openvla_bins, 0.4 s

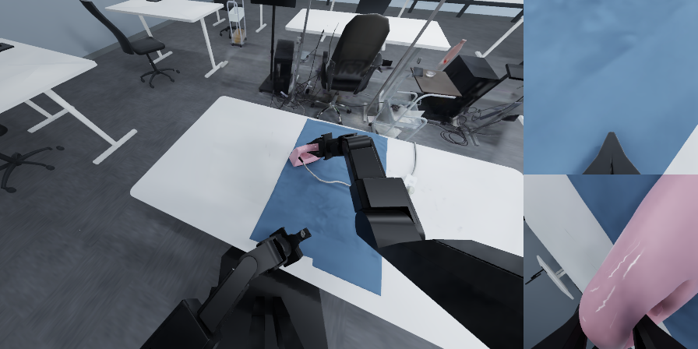R 216 -120 660, -63 -6 77, 19 95 23, 34. L 123 236 528, 63 10 77, 45 77 -46, 0. Base. Camera 590, -1 -51 -86

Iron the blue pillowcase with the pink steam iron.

125 130 127 131 127 128 0 128 128 128 128 128 128 0 128 128 128
